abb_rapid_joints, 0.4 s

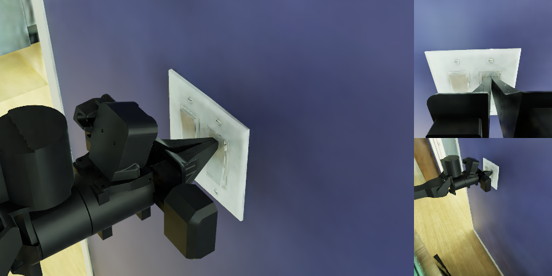R joints -17 113 108 3 -4 0, 590 -162 388, 98 -21 -4, -21 -98 -1, 0. Camera 255 -443 769, 59 49 -64, 65 -76 1
MoveAbsJ [-16.6,112.7,107.9,2.6,-4.4,0.4], vmax, fine, tool0;
g_MoveTo 0.0;

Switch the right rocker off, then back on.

MoveAbsJ [-15.9,111.1,105.6,3.4,-3.9,0.1], vmax, fine, tool0;
